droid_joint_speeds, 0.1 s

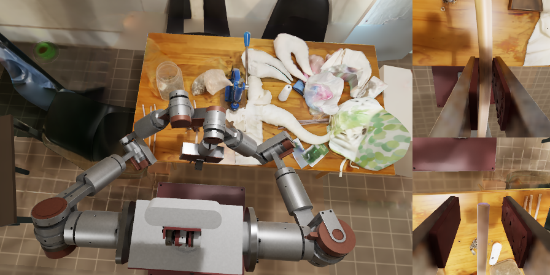R joints 161 -105 -130 -93 66 130 -93, 279 12 246, -3 22 -97, -1 97 22, 33. L joints -136 -112 143 -97 -38 126 -85, 419 19 244, 1 -15 -99, 7 -99 15, 9. Camera 28 -49 1312, 31 2 -95, 6 -100 0

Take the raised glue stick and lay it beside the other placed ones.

[0.01, -0.05, 0.03, -0.04, 0.01, 0.06, 0.05, 0.60, 0.00, 0.00, 0.00, 0.00, 0.00, 0.00, 0.00, 1.00]
